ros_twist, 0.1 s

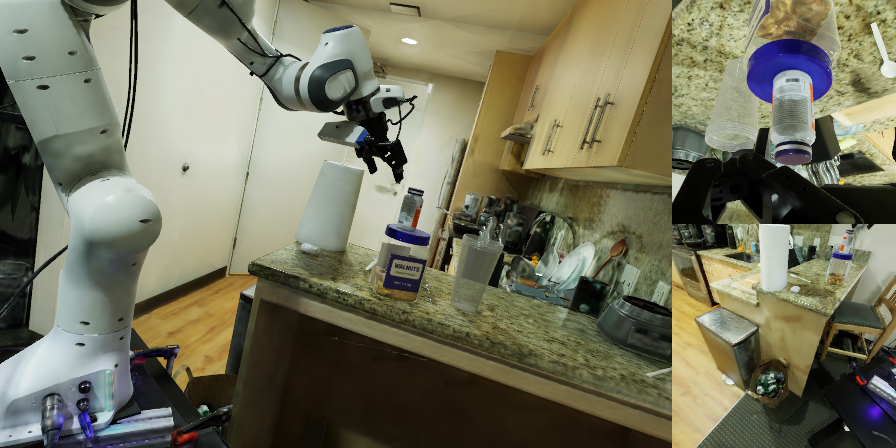R 568 -82 292, 65 -9 -75, 15 99 1, 88. Camera -206 -667 339, 72 66 -19, 69 -69 23

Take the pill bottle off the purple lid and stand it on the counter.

twist: {linear: {x: 0.000, y: 0.000, z: 0.000}, angular: {x: 0.00, y: 0.00, z: 0.00}}
gripper: {position: 0.088}
